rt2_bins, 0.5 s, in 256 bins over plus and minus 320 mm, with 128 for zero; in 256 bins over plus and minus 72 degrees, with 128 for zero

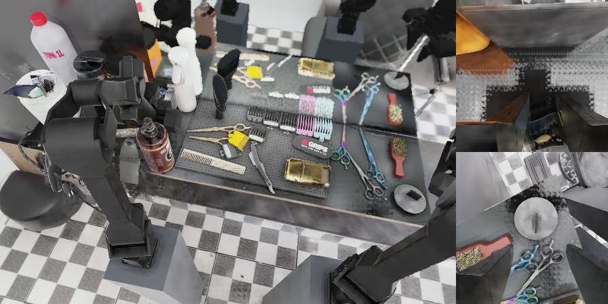R 252 -402 125, 0 0 -100, -90 44 0, 51. L 353 309 19, 35 -1 -94, -2 -100 0, 24. Camera -119 13 709, 52 8 -85, 18 -98 1

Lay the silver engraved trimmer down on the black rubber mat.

0 128 128 128 128 128 128 106 128 123 128 128 131 125 193
